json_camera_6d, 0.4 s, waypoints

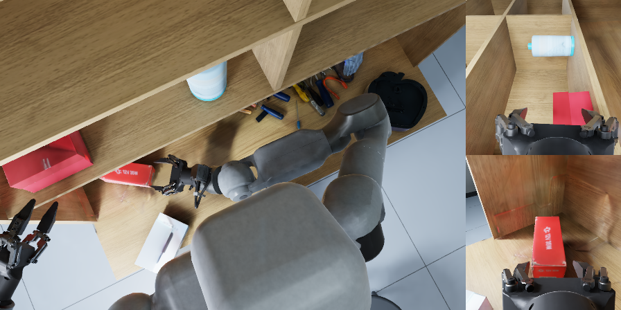R -235 58 1229, -81 -1 58, 13 -98 17, 73. L -329 85 716, 42 -89 15, 0 16 99, 89. Camera 1326, 0 -16 -99
{"right": {"position": [-0.235, 0.058, 1.229], "rotation": [-0.565, -0.213, -0.797, 0.134, -0.977, 0.165], "gripper": 0.073}, "left": {"position": [-0.329, 0.085, 0.716], "rotation": [0.907, 0.417, -0.068, -0.002, 0.164, 0.986], "gripper": 0.089}}

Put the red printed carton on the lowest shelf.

{"right": {"position": [-0.287, 0.059, 1.270], "rotation": [-0.567, -0.208, -0.797, 0.123, -0.978, 0.168], "gripper": 0.089}, "left": {"position": [-0.329, 0.085, 0.716], "rotation": [0.906, 0.418, -0.068, -0.003, 0.165, 0.986], "gripper": 0.089}}
